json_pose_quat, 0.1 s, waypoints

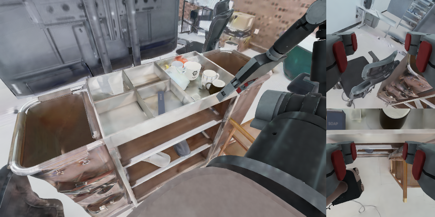R 243 -700 464, 36 -11 -93, -32 -95 -1, 106. L 342 496 710, 94 0 -35, 12 -94 33, 106. Base. Head -45 45. Camera 57 -56 952, 50 -50 -71, -70 -71 1
{"right": {"position": [0.243, -0.700, 0.464], "rotation": [0.028, 0.969, -0.158, 0.188], "gripper": 0.106}, "left": {"position": [0.342, 0.496, 0.710], "rotation": [0.101, 0.809, 0.146, 0.561], "gripper": 0.106}, "base": [0.000, 0.000, 0.000], "head": [-0.786, 0.786]}

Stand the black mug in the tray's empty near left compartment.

{"right": {"position": [0.290, -0.733, 0.506], "rotation": [0.037, 0.956, -0.146, 0.250], "gripper": 0.105}, "left": {"rotation": [0.097, 0.808, 0.148, 0.561]}, "head": [-0.783, 0.786]}
